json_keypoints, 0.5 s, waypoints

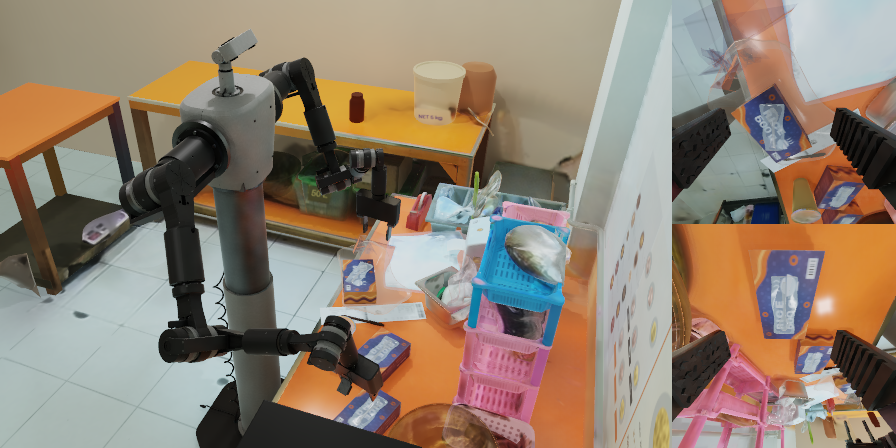R 578 -515 193, 10 30 -95, -95 32 0, 80. L 430 139 185, 1 1 -100, 98 -18 0, 79. Camera 861 -1478 1359, -28 78 -56, 94 34 0
{"right": {"points": [565.5, -550.1, 307.4, 624.8, -530.5, 193.5, 530.4, -498.8, 193.3]}, "left": {"points": [429.0, 137.6, 304.9, 478.4, 129.7, 185.1, 381.0, 147.4, 184.6]}}

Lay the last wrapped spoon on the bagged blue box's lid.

{"done": true}
